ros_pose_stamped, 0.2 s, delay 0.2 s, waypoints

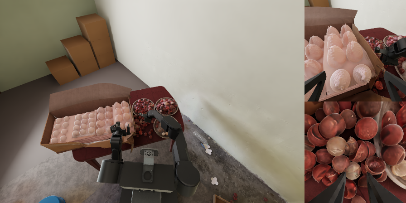R 573 76 36, 17 29 -94, 98 -17 13, 36. L 364 247 284, 93 2 -36, 3 -100 1, 99. Camera -110 -20 1204, 63 4 -78, 7 -100 1
right_pose: {position: {x: 0.5727, y: 0.0759, z: 0.0360}, orientation: {x: -0.748, y: -0.641, z: -0.161, w: 0.053}}
right_gripper: {position: 0.0356}
left_pose: {position: {x: 0.3643, y: 0.2473, z: 0.2837}, orientation: {x: -0.825, y: -0.012, z: -0.565, w: 0.004}}
left_gripper: {position: 0.0991}

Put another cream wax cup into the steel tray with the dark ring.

right_pose: {position: {x: 0.5660, y: 0.0752, z: 0.0211}, orientation: {x: -0.751, y: -0.639, z: -0.153, w: 0.059}}
right_gripper: {position: 0.0354}
